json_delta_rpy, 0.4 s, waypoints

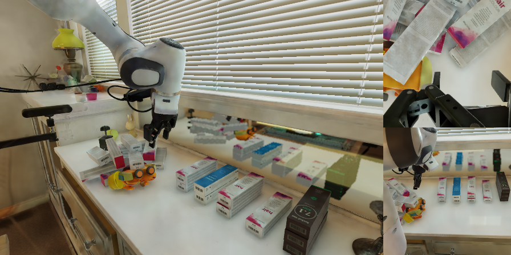R 595 146 130, 6 39 -92, 97 21 15, 67. Camera 215 -469 388, 63 72 -28, 75 -66 -2

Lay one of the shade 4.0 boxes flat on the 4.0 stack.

{"arm": {"position": {"x": -29.0, "y": 128.7, "z": 14.8}, "rotation": {"roll": 11.7, "pitch": 11.8, "yaw": -19.6}}}
